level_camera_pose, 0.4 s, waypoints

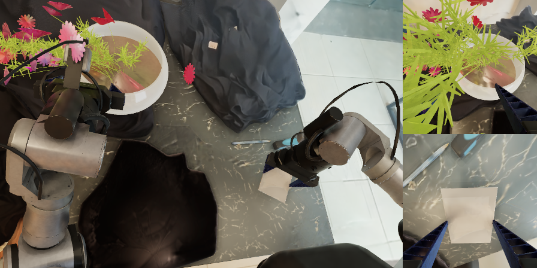R 479 791 241, 0 100 0, 92 0 -39, 90. L -74 630 373, 1 58 81, 100 -1 -1, 103. Camera 851, 27 88 39, 96 -29 0
R620698310500600500592500461090 L482658343501558581600499499103

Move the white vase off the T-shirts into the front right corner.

R584698328500600500592500462076
